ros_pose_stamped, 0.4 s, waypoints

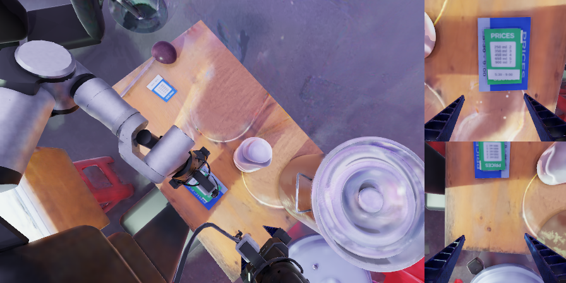R 257 -175 181, -3 26 -96, 100 10 0, 96. L 251 96 84, 2 -26 -97, -100 -9 1, 95. Camera 306 74 761, 9 9 -99, 75 -66 1
right_pose: {position: {x: 0.2569, y: -0.1752, z: 0.1807}, orientation: {x: -0.666, y: -0.734, z: -0.088, w: 0.099}}
right_gripper: {position: 0.0958}
left_pose: {position: {x: 0.2515, y: 0.0965, z: 0.0842}, orientation: {x: 0.733, y: -0.667, z: 0.094, w: 0.091}}
left_gripper: {position: 0.0950}

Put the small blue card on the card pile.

right_pose: {position: {x: 0.2568, y: -0.1752, z: 0.1807}, orientation: {x: -0.665, y: -0.735, z: -0.089, w: 0.099}}
right_gripper: {position: 0.0957}
left_pose: {position: {x: 0.2770, y: 0.1676, z: 0.1375}, orientation: {x: 0.733, y: -0.667, z: 0.098, w: 0.088}}
left_gripper: {position: 0.0961}
